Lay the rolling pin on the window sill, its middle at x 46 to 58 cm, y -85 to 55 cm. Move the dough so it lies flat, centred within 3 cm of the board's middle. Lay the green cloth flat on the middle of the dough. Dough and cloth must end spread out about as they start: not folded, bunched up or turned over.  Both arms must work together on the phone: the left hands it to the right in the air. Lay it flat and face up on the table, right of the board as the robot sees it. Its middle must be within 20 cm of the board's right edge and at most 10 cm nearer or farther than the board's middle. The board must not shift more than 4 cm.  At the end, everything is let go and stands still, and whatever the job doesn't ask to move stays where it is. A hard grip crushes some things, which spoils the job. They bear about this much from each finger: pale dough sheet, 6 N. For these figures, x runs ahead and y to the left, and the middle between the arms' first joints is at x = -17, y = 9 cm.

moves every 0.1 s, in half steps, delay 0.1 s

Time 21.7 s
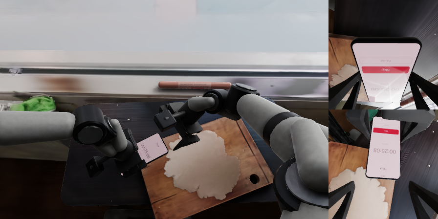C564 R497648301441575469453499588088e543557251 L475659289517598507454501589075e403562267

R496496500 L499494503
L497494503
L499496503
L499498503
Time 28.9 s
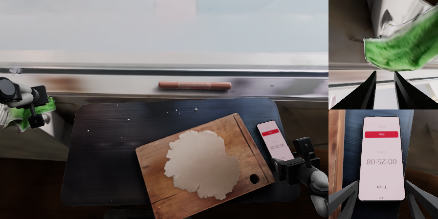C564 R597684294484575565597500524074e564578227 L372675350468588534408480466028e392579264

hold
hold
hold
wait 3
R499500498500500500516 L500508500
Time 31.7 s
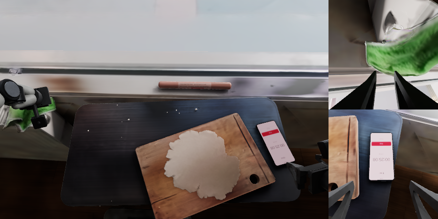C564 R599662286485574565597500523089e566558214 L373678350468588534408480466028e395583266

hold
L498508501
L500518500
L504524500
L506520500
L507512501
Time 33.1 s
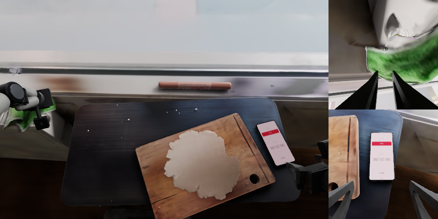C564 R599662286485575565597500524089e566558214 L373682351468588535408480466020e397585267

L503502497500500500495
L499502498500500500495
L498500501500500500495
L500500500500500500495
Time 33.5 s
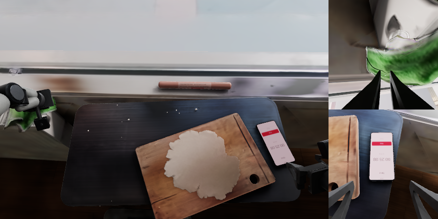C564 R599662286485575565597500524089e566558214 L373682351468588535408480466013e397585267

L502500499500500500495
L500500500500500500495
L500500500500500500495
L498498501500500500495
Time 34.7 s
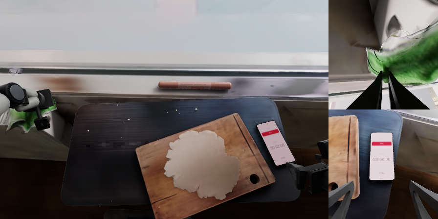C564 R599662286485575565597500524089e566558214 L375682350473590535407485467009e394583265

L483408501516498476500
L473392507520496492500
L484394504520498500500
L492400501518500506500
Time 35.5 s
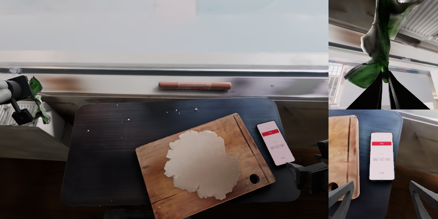C564 R599662286485575565597500524089e566558214 L379646346480581556406499466009e376558247

L571410473519504505500
L576418470518508506500
L591440464512514504500
L601454462510520502500
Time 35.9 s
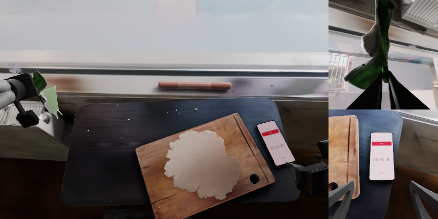C564 R599662286485575565597500524089e566558214 L397632339482574565404501473009e374549239

L610472458505528502500
L612484457503530503500
L613486459503530503500
L619488459503532501500
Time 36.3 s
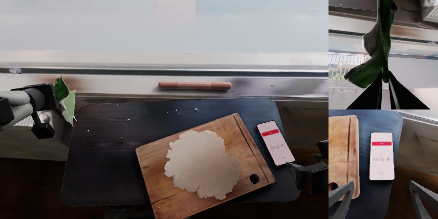C564 R599662286485575565597500524089e566558214 L420630329495574568400500493009e374546237

L621486458504532500500
L620488456504532500500
L622490455503532501500
L623490457503532501500
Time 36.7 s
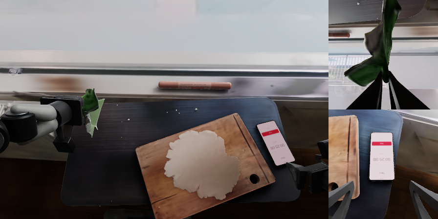C564 R599662286485575565597500524089e566558214 L444629320511573568401501515009e377546241

L624490455503532501500
L623492453503532501500
L609490459503530501500
L596492464503526501500
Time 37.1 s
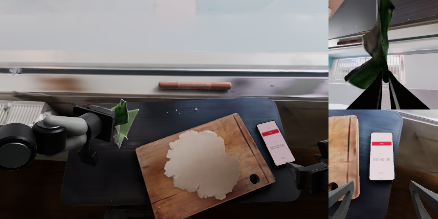C564 R599662286485575565597500524089e566558214 L467629310525573563407501536009e383547248

L574488475503520501500
L561490479502516499500
L531492491502508499500
L513492499
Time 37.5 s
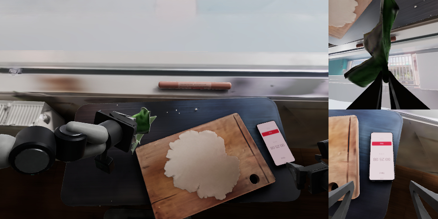C564 R599662286485575565597500524089e566558214 L479628306532573561411501546009e387548252

L506492504
L504492505
L502492506
L503494503
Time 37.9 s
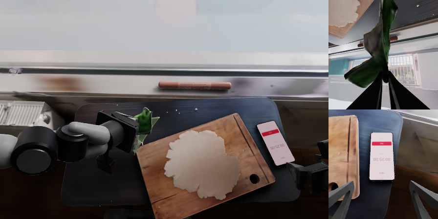C564 R599662286485575565597500524089e566558214 L479628306532573561411501546009e388548253

L502496504
L503496501
hold
hold
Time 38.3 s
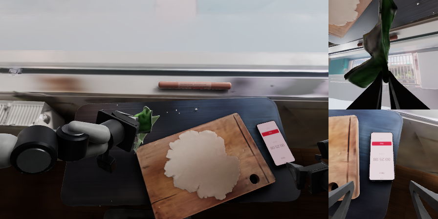C564 R599662286485575565597500524089e566558214 L479627306532572561411501546009e388548253

hold
hold
hold
hold
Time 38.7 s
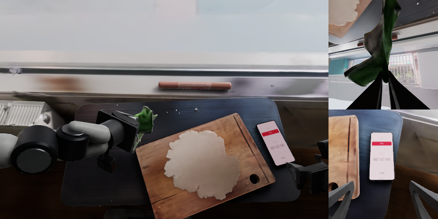C564 R599662286485575565597500524089e566558214 L479627306532572561411500546009e388548253

hold
hold
hold
hold
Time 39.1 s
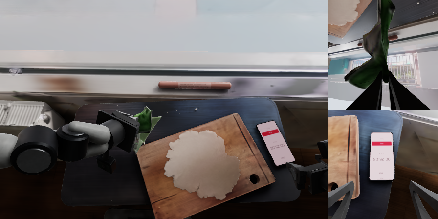C564 R599662286485575565597500524089e566558214 L479627306532572561411500546009e388548253

hold
hold
hold
hold
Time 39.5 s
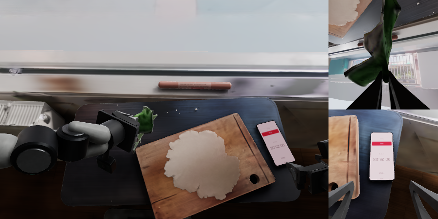C564 R599662286485575565597500524089e566558214 L479627306532572561411500546009e388548253

hold
hold
hold
hold
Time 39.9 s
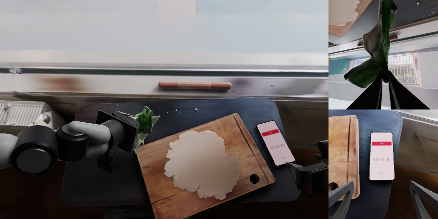C564 R599662286485575565597500524089e566558214 L479627306532572561411500546009e388548253

hold
hold
hold
hold
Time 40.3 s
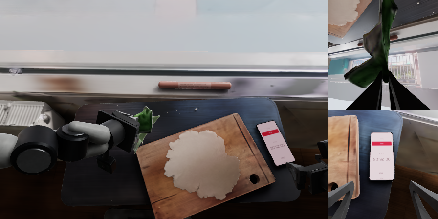C564 R599662286485575565597500524089e566558214 L479627306532572561411500546009e388548253

hold
hold
hold
hold
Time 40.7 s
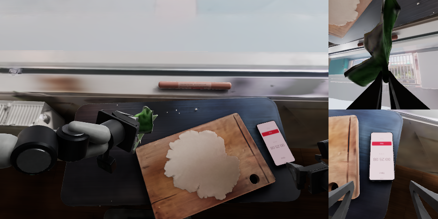C564 R599662286485575565597500524089e566558214 L479627306532572561411500546009e388548253

hold
hold
hold
hold
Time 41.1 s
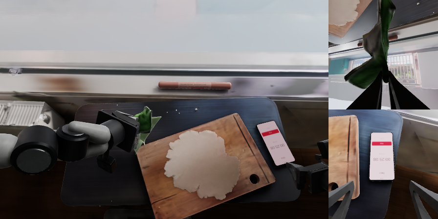C564 R599662286485575565597500524089e566558214 L479627306532572561411500546009e388549254

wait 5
L516524496
L531550491
L556566483
L564572477494500502500
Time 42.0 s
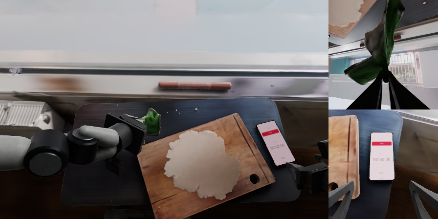C564 R599662286485575565597500524089e566558214 L485634305532572562411500546009e393554258

L580564473
L584562473496500500500
L584564472494500502500
L583564470493502503500
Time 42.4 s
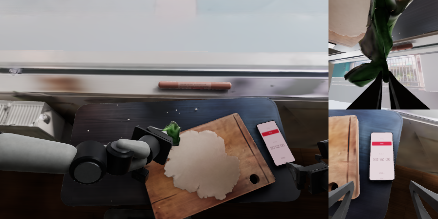C564 R599662286485575565597500524089e566558214 L501646301531574560411499546009e406566267

L585560471488500503500
L585558471485500506500
L587554470483500507500
L588552467483500507500
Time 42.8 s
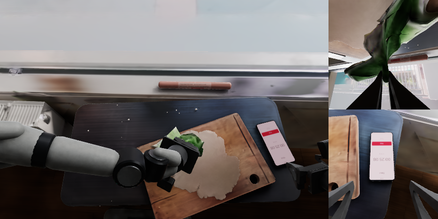C564 R599662286485575565597500524089e566558214 L518657296527580554411499546009e422578271

L588556467482500508500
L589556465481502506500
L589552465483502505500
L589550465483500505500
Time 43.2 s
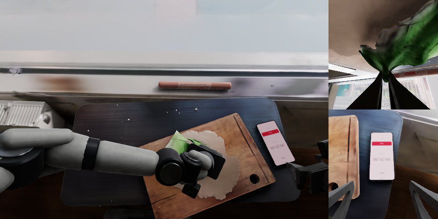C564 R599662286485575565597500524089e566558214 L534669292522587545411498546009e440587269

L579540467484500504500
L570530466486502502500
L541516479491502499500
L519504488
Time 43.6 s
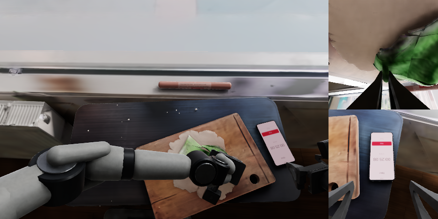C564 R599662286485575565597500524089e566558214 L546676288518591538411499546009e454592264

L503504497
hold
hold
hold
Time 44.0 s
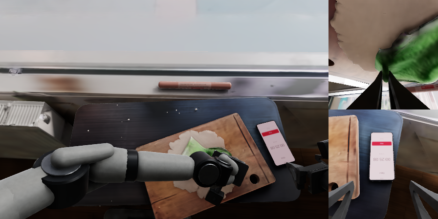C564 R599662286485575565597500524089e566558214 L546675287519591538411499546009e455592263

hold
hold
L500500500499500498521
L498500501500500500521
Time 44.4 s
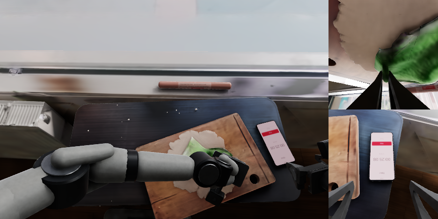C564 R599662286485575565597500524089e566558214 L547675287519591537411500546016e455592263

L497502503500500500514
L497500503
hold
hold
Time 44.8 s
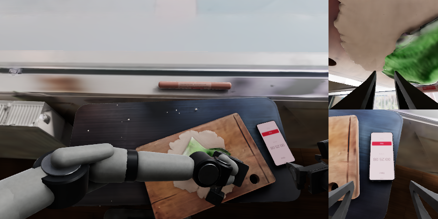C564 R599662286485575565597500524089e566558214 L546676287519591537411500546029e455592263

hold
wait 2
L498476496
L496450495
L483430496
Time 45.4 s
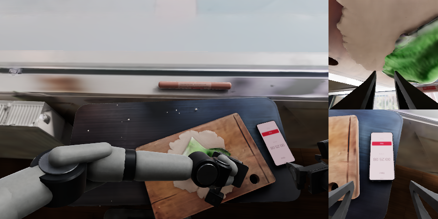C564 R599662286485575565597500524089e566558214 L546671286521591536412501547029e452591265

L471428493
L434446482
L408460471
L390472466502496504500
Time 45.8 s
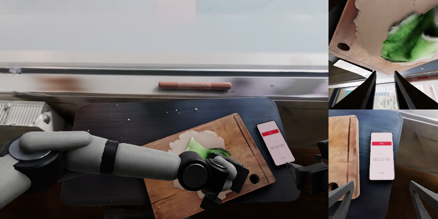C564 R599662286485575565597500524089e566558214 L537658279523591536412503548029e440585269

L383480464500496506500
L384478462500496504500
L387476463
L391476463
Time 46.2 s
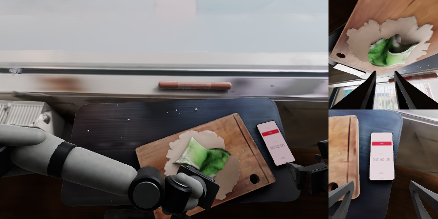C564 R599662286485575565597500524089e566558214 L516653269522591535412502548029e421579271

L396476468503496503500
L418480476503496503500
L435486484503496503500
L466492497
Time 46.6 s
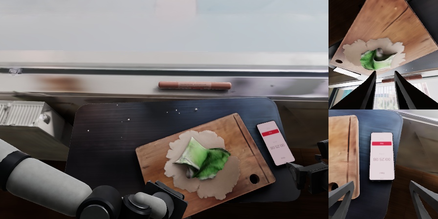C564 R599662286485575565597500524089e566558214 L500648262521591536412502547029e407573269

L484498502
L498498505
L498500505
L498500505
L500498504
hold
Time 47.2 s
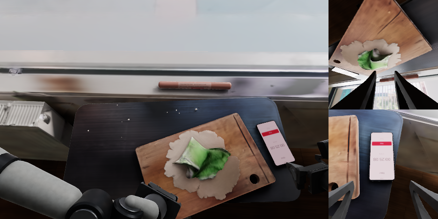C564 R599662286485575565597500524089e566558214 L498648262520591536412501547029e405571268

hold
hold
hold
hold
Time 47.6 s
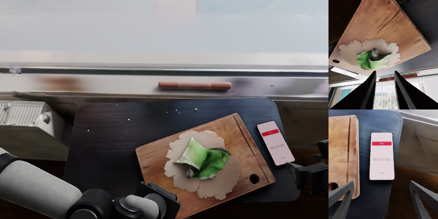C564 R599662286485575565597500524089e566558214 L498648262520591537412501547029e405571268

hold
hold
hold
hold
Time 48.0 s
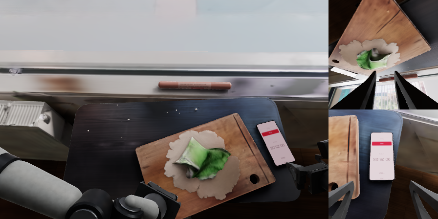C564 R599662286485575565597500524089e566558214 L498648262520591537412501547029e405571268

hold
hold
hold
hold
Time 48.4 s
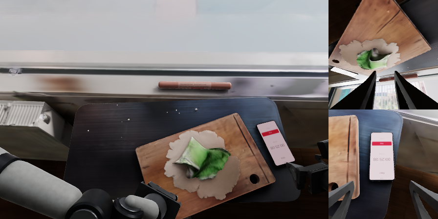C564 R599662286485575565597500524089e566558214 L498648262520591537412501547029e405571268

hold
hold
hold
hold
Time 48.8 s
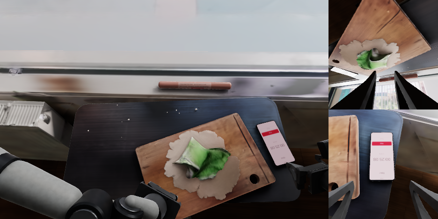C564 R599662286485575565597500524089e566558214 L498648262520591537412501547029e405571268

done
